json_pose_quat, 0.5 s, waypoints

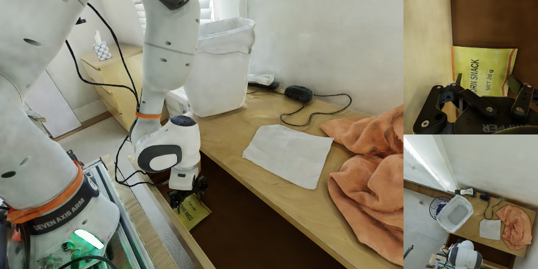R 248 14 -193, -18 0 -98, 98 -1 -18, 88. Camera 120 -385 423, 40 68 -61, 79 -60 -15
{"arm": {"position": [0.248, 0.014, -0.193], "rotation": [0.063, -0.707, -0.702, 0.064], "gripper": 0.088}}

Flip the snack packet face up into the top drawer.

{"arm": {"position": [0.261, 0.012, -0.211], "rotation": [0.059, -0.704, -0.705, 0.055]}}
